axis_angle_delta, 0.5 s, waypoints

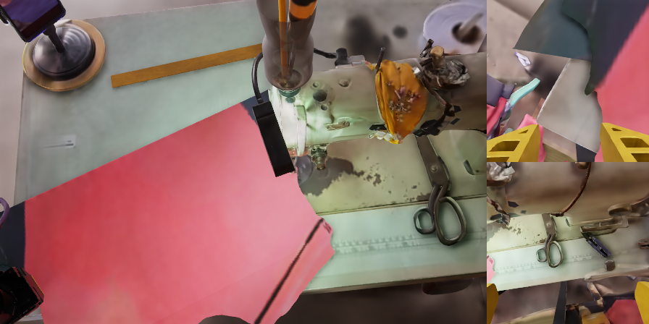R 274 -277 298, 45 -1 -89, -2 -100 -1, 93. L 145 402 26, 18 14 -97, 61 -79 0, 37. Camera 5 4 863, 40 7 -91, 3 -100 -7

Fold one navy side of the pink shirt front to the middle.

right position: 0.0 0.0 0.0
left position: 0.2 0.2 -1.1; rotation: -0.22 0.97 0.11 0.3; gripper: 2.8
